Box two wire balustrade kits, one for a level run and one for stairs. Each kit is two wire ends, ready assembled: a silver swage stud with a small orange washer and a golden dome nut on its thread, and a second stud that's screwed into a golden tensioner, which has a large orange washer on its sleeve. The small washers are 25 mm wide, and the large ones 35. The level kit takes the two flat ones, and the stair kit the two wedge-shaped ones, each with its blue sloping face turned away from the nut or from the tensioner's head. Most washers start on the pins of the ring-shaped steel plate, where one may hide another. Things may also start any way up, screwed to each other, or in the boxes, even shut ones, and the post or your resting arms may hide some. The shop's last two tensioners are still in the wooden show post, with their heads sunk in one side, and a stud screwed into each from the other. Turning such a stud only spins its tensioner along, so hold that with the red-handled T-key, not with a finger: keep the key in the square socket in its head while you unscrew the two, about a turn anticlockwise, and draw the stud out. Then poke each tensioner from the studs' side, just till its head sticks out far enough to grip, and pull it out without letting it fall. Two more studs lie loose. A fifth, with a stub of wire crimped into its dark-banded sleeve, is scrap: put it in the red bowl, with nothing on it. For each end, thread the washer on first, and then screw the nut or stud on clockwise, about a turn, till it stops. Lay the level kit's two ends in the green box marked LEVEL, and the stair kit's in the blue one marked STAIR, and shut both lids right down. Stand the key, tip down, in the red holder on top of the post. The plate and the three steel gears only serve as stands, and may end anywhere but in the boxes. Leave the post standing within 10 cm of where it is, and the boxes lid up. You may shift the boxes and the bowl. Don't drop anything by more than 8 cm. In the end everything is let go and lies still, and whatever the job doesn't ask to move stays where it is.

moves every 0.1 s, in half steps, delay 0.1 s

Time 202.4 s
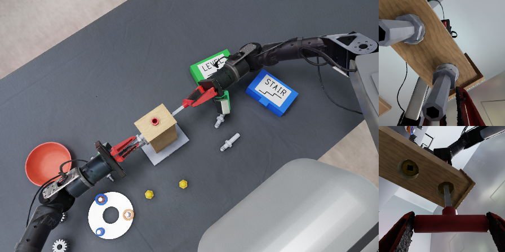C574 R499689318422498437534414461063 L467688293578500562450440563008

L500506497
L501504498
L498504499
hold
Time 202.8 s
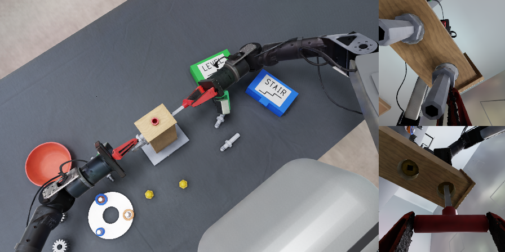C574 R499689318422498437534414461063 L467688293578500562450440563000

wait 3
R499502502532500524490 L500500500468500476500
R499502502562500550490 L499498502438502452500
R499500502571500559490 L497496500429504445500
R499498502571500559490 L496496502427502444500
R499498502572500558490 L496494502427502444500
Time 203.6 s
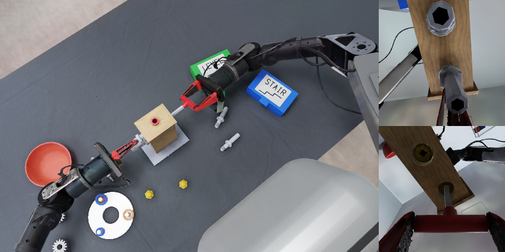C574 R499689318423498436557454432063 L466689293579501561439492579000

R499500502572500558490 L496494502429502445500
R500500500540500533490 L488498499462502471500
R500500500510500507490 L485498496492500494500
L490496497
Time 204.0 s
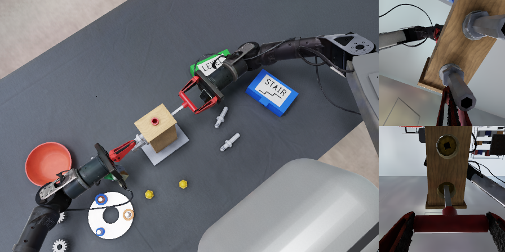C574 R499689318423498436564501423063 L465689292580501560444540573000

L497494498
L500494500
L499494502
L497494500
L499494502
L499494502
L500496500
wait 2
L499496502
L500492503
L500494503500500500534
L500498500500500500534
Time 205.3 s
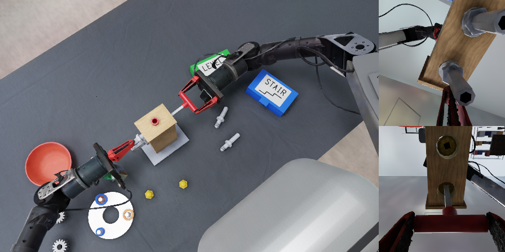C574 R499689318423499436564501423063 L464688293580501560444539573005

L500500500500500500525
L500502500500500500506
hold
hold
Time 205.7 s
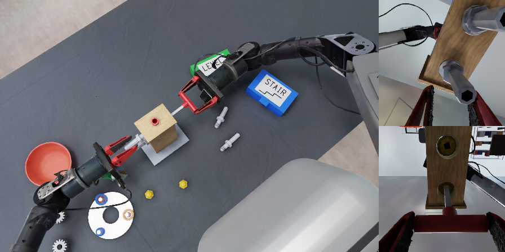C574 R499689318423499436564501423063 L464688293580501560444539573034

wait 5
L502506501514500498500
L504512501527500498500
L506522502529498495500
L513522503529500495500
L510520503529500495500
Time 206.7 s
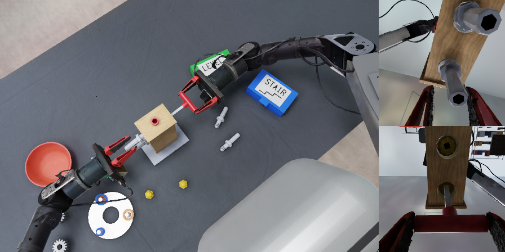C574 R499689318423499436564501423063 L464689292580489560444524579034

L509518505531500496500
L509514505518500496500
L509510505
L504502501500500497466
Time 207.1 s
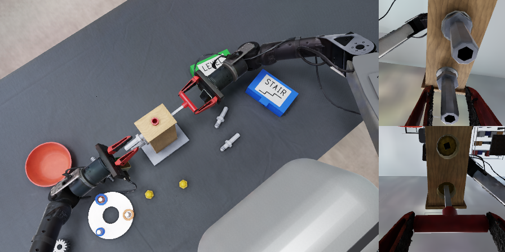C574 R499689318423499436564501423063 L464692293579478557444512582034

L503500500498500499466
L501502498500500500480
L501502498500500500488
L500502500500500500488
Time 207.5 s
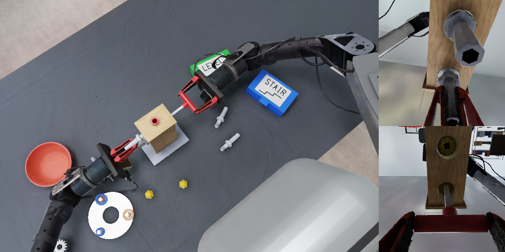C574 R499689318423499436564501423063 L465691293579478557444512582014

L500502500500500500488
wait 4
L498496499493500510490
L497490498485498519490
L498486496484498528490
L494486495484498528490
L492488497492500517490
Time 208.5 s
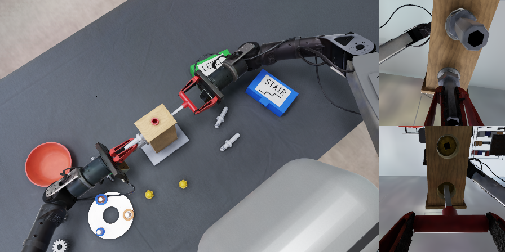C574 R499689318423499436564501423063 L465690293580492559442515580014

L495492496501500508490
L497496500
L497496500
L499496502
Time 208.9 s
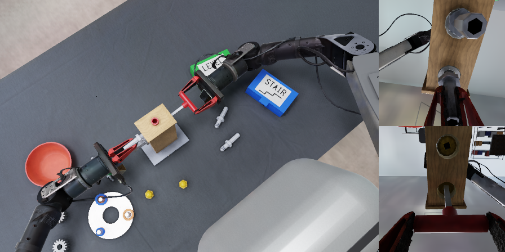C574 R499689318423499436564501423063 L465690293580498560441513580014

L499496502
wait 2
L500496500
L499494502
L495494496464502472490
L490496493427502444490
L486500489418500437490
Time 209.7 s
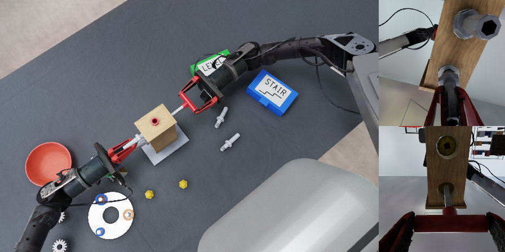C574 R499689318423499436564501423063 L464689292580498560445536575014

L487500487418500437490
L492500491452500463490
L498498496489500489490
hold
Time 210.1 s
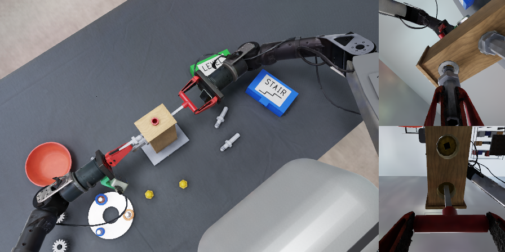C574 R499689318423499436564501423063 L462689291580499561464579550014

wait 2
R514502511 L488506476488496486490
R530504520 L478512453478492473490
R539504528487500490490 L482528421457484452490
R542504530474500478490 L492548406439478435490
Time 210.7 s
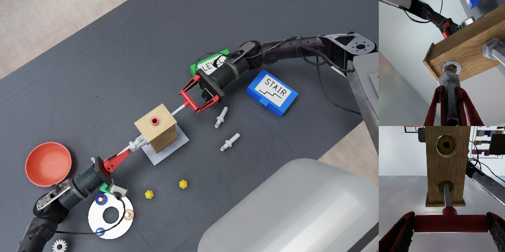C574 R501689319424498435565499424063 L461689286577493563475588540014

R531508526448502453490 L503560394432476428490
R523510520424502434490 L503562394432476428490
R518512516418502429490 L506558394432476428490
R515516517418502429490 L508558395432476428490
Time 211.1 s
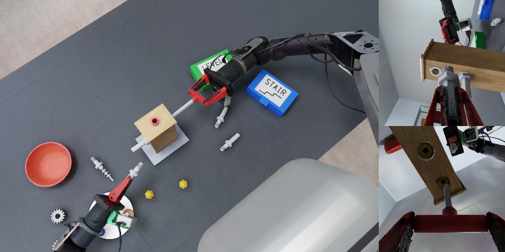C574 R506689322424498436555445437063 L461698268562490578522597496014

R513518515418502429490 L510558395432476428490
R513518513417502431490 L510558395431476429490
R510520507417502431490 L512558393431478429490
R506522505417502431490 L510558395434478429490
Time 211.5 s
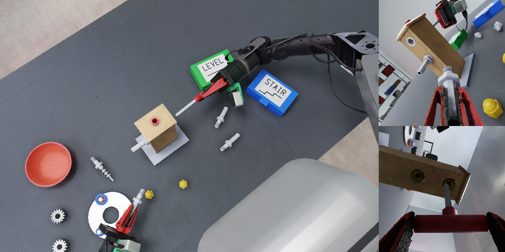C574 R507692324423499436512401488064 L463708249545502589570562464014

R504520505417502431490 L509558406440480437490
R504520505415502430490 L511556417445482443490
R502520504415502430490 L509546446461488462490
R502522504417502431490 L506538466474492478490
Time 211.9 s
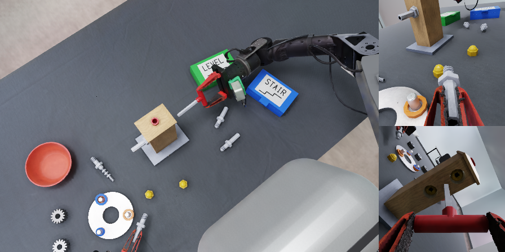C574 R508695325422500437462420547063 L465719233538519591591511460014

R500522500416502433490 L504532485489496489490
R498522499414502431490 L503534490
R498522499414502431490 L504534495
R497520500414502431490 L506528499
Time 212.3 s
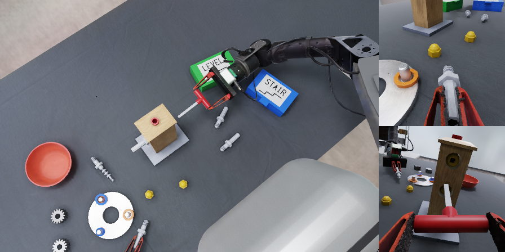C574 R509699324422501438438490578063 L465725230536525590593500462014

R497520500414504431490 L504516501
R498522499416504433490 L504508501
R497522498417504434490 L503502500500502500514
R494522498417504434490 L502502497500502500513
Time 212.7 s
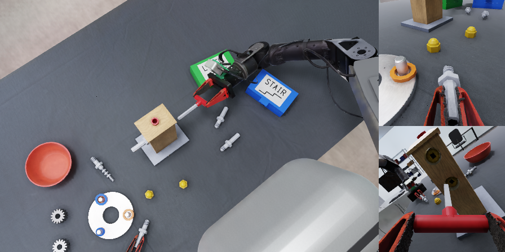C574 R508702324421501438454566560063 L465727230537525590593500462014

R488516493452502463490 L501502498502500501510
R483510489487500490490
R488506493 L501504498
R494504498
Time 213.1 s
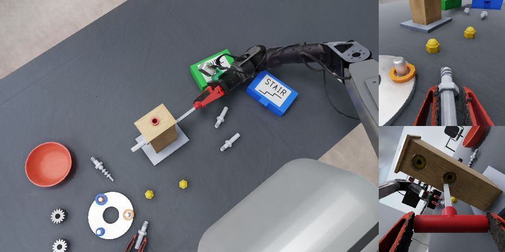C574 R507703322422501438471588537063 L465727230537524590592501462025

R498504503
R499504504
R501504506
R501504506
R500504503
R500504503
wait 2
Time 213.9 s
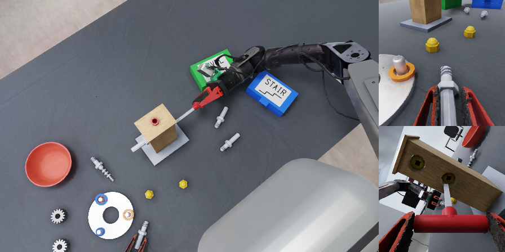C574 R506704322421501438472588537063 L465728230537524590592501462025

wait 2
L494468488503502502500
L487438475505502506500
L481416483524506531500
L474414498540512553500
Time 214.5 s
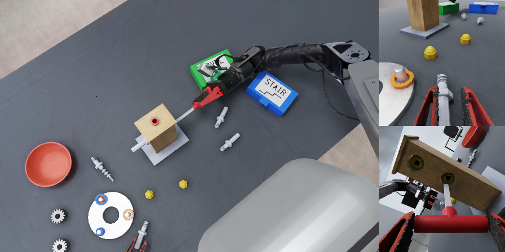C574 R506704322421501438472588538063 L465721227537522590592507460025

L483412525551516562508
L490410545557516567508
L489424560555516563500
L489438567552516557500
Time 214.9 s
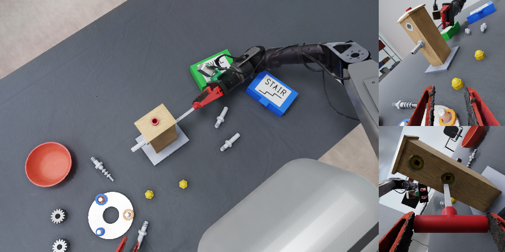C574 R506704322421501438472588538063 L462705231541507591573558463032

L487452586557518564500
L486460600561518572500
L488474614567520577500
L490482621570522579500
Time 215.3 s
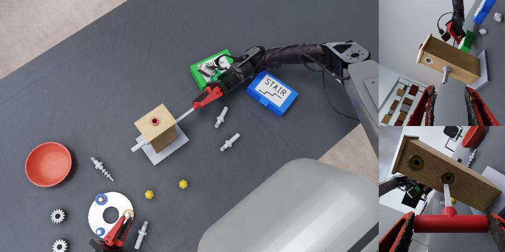C574 R506704322421501438472588538063 L460697247552494585531594487032

L489494625569522581500
L491496627569524581500
L491512624567524580500
L493524621569522578500
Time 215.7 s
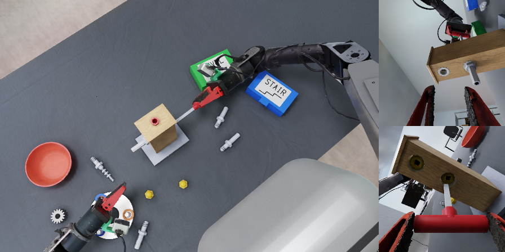C574 R506704322421501438472588538063 L457698268569492572476591533032

L505530602557518564500
L514526587544516551500
L520512556524510528500
L519498535508504509500
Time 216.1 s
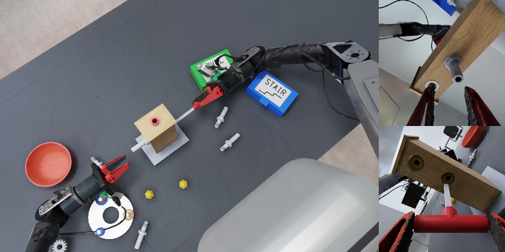C574 R506704322421501438472588538063 L457705285579500561450557565032

L513494515
L501496506
L498496503
L498496503
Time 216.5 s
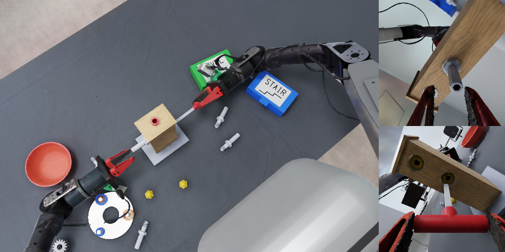C574 R506704322421501438472588538063 L460704287580500560450555567032

L498496503
L498496503
L499498502
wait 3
L515506519473498479500
L532512540447498457500
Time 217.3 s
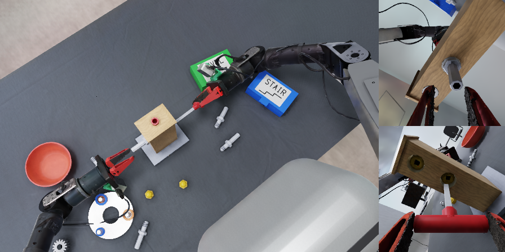C574 R506704322421501438472588538063 L459704288580500560451559565032

L541508539466500469500
L548500532493502490500
L529502515
L512504501
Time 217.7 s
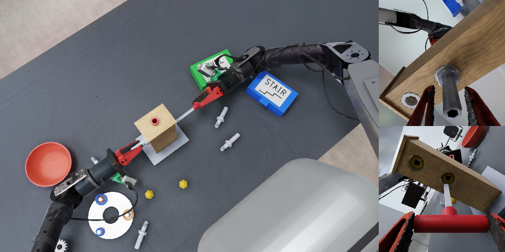C574 R506704322421501438472588538063 L466705295580499560461576553032

L502506497498500499468
L501506498498500499468
L501506498498500499482
L502504497498500499488
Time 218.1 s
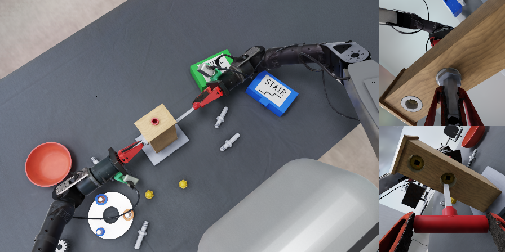C574 R506704322421501438472588538063 L467704295580499560462576553013

L502504497498500499488
L501504498498498499488
hold
hold
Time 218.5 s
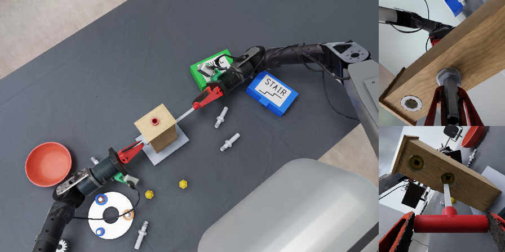C574 R506704322421501438472588538063 L467704295580498560462576552013

hold
hold
R489502494489502494490
R481504488480504487490
R473508482477504485490
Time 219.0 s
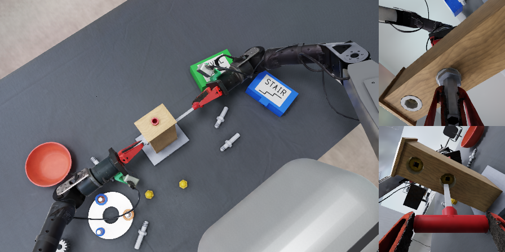C574 R505704322421501439476591534063 L467704295580498561462576552013

R475508481477504485490
R482502484485502493490
R493500490
R495496496
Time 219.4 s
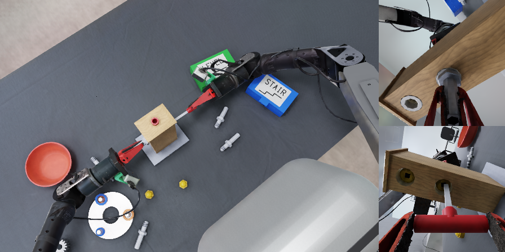C574 R501706320419500441484596523063 L467704295579498561462576552013

R491492498502500501490
R491492498
R495494496
R497494498
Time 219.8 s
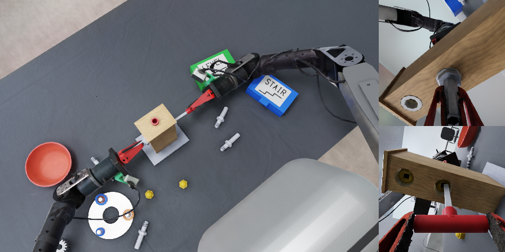C574 R501706319419500441484596523063 L467704295579498561462577552013

R498494499
R498496499
R498496499
hold
hold
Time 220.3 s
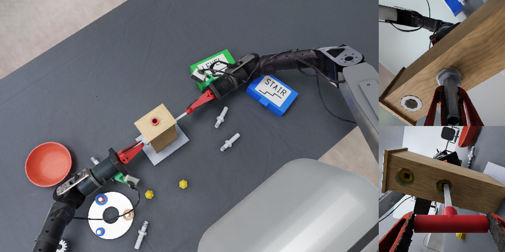C574 R501705319419500441484596523063 L467704295579498561462577552013

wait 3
R509502502
R516504502498500499490
R514504501
R509504502
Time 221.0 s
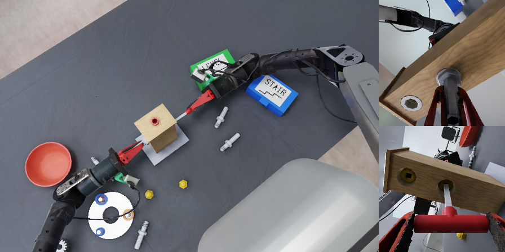C574 R501705319419500441483596523063 L467704295579498561462577552013

R498498499
R491494495
R492496497
R497498498
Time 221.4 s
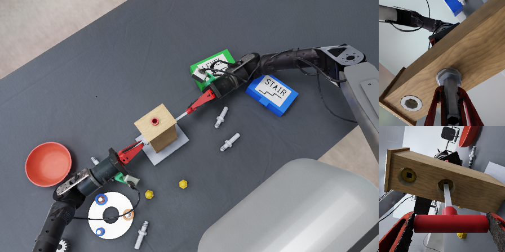C574 R501705319419500441484596523063 L467704295579498561462577552013

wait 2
R497500498
R495500496
R494500495
R492500494
R487498490
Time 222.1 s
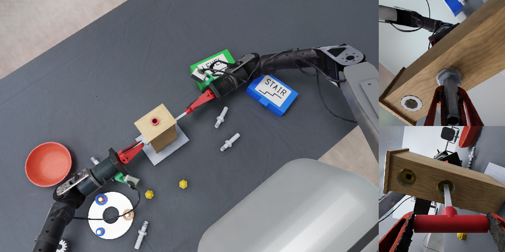C574 R500705319419500441484596523063 L467704295579498561462577552013

R484498488
R487498490
R494498495
R497500498
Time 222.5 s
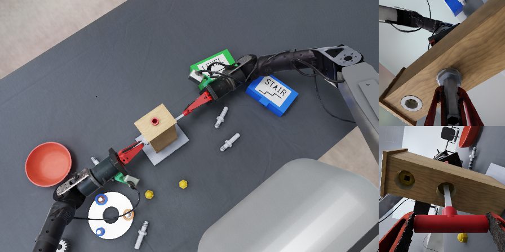C574 R499705317419501441484596523063 L467704295579498561462577552013

hold
hold
R497498498
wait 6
R515502509
R533506523
R544506531
R554504534
R541504526
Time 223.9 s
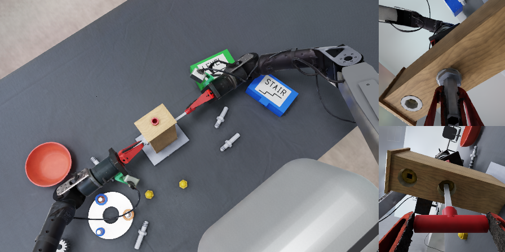C574 R501704319420499440483596521063 L467704295579498561462577552013

R527508521
R519508512
R515508509
R514506508
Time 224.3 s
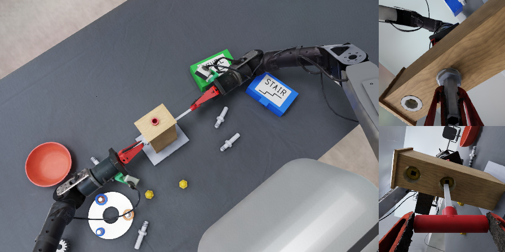C574 R504704321420499440483596522063 L467704295579498561462577552013

R511504506
R508504503
R506502502
hold
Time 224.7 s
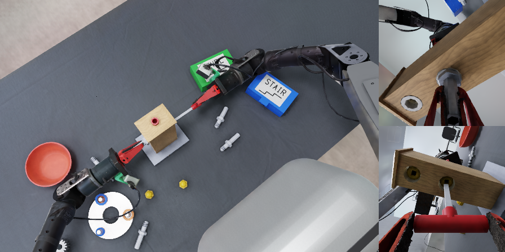C574 R505704322419500441483596522063 L467704295579498561462577552013

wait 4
R490502490
R481504483502498501490
R476506479
R474504478
R482502484
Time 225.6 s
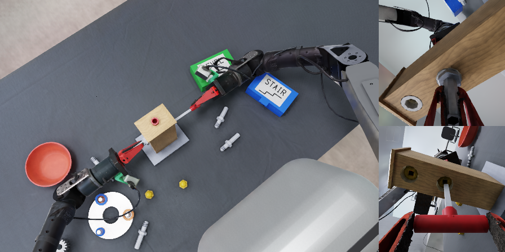C574 R504705321419500441483596523063 L467704295579498561462577552013

R490500490
R491496495503500500490
R487494497
R490494500
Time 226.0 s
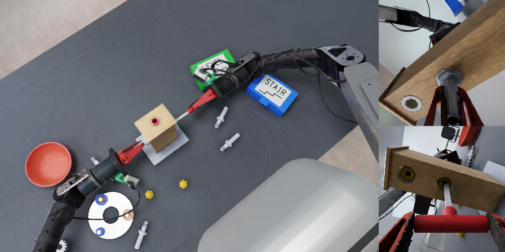C574 R502706319420501441483596523063 L467704295579498561462577552013

R493496500
R493496500
R494496501
R494496501
R496496499
R496498499
hold
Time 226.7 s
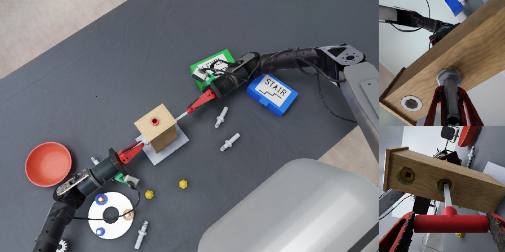C574 R501705319419501441484596524063 L467704295579498561462577552013

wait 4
R506502502
R512506501
R510506500
R507504500
R498498499
R491494498
R492496497
hold
hold
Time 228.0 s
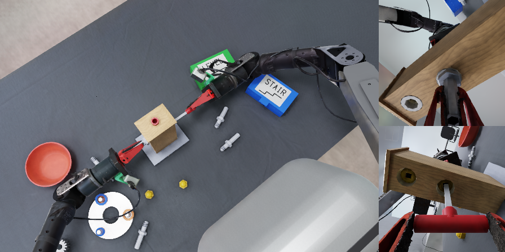C574 R501705319419501441484596524063 L467704295579498561462577552013

hold
R507502500
R513506500
R512506501
R507504500
R498498499
R492494497
R489496494
R490498493
R489498491
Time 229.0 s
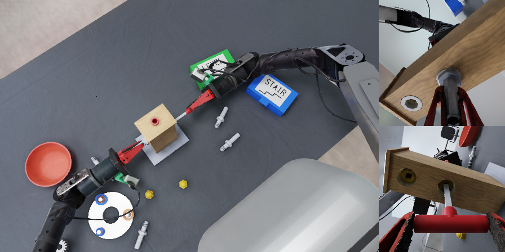C574 R500705319419501441484596524063 L467704295579498561462577552013

R485498486
R489500491
R495500496
R497500498
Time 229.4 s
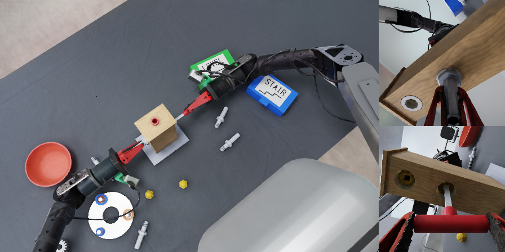C574 R499705317419501441484596524063 L467704295579498561462577552013

R496498495
R498498496
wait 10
R500500500517500513490 L497500498478502483490
R502502501536500525490 L492498497454502467490
R502502501549502535490 L494498498437504454490
R502500501558502539490 L498498499426506446490
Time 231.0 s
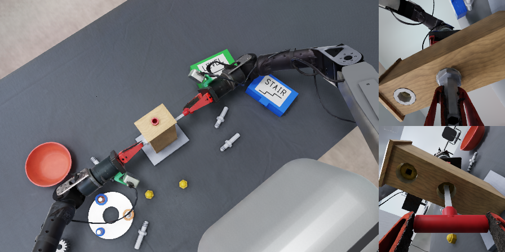C574 R499705317419501441471587540063 L467705295580499561478592532013

R502500501560502541490 L498498499421504442490
R502500501560502541490 L497498498421504442490
R503502500560502541490 L497496498421506442490
R503504500560502541490 L496496499421506442490
